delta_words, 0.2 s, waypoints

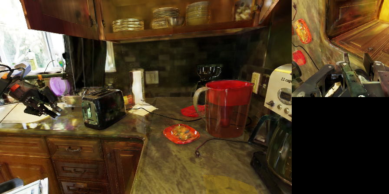R -364 199 515, 66 74 14, -75 67 3, 27. Camera 606, -2 29 96, 100 6 0

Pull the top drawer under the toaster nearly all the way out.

R left 28 down 28 away 23 tipnear 2 ccw 4 tipright 3
